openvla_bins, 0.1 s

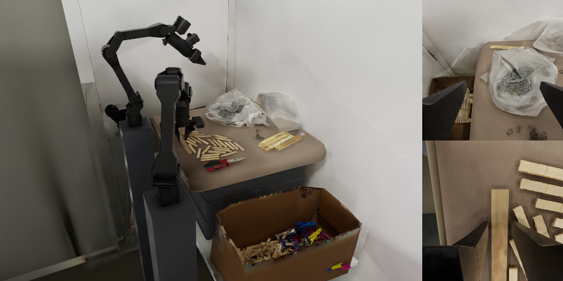R -130 -11 1305, -8 77 63, 93 -17 33, 27. L -53 -394 1441, 70 42 57, 38 46 -80, 86. Camera 632, 1 -88 -48

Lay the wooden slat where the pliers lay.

128 128 128 128 128 128 0 128 128 128 128 128 128 255
